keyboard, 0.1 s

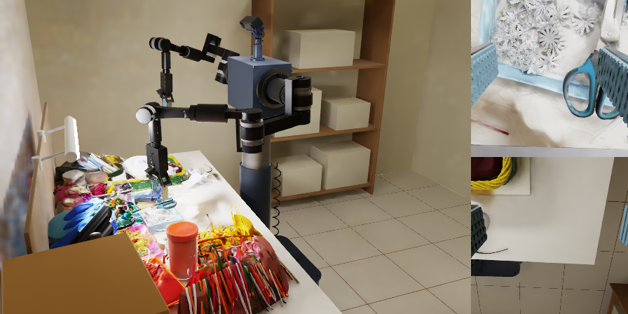R -362 587 2303, -3 100 -2, -40 0 92, 84. L -301 751 1619, 1 100 0, -64 0 76, 69. Base. Camera 872, 0 34 94, 100 0 0

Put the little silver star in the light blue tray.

L> a2 r8 s1
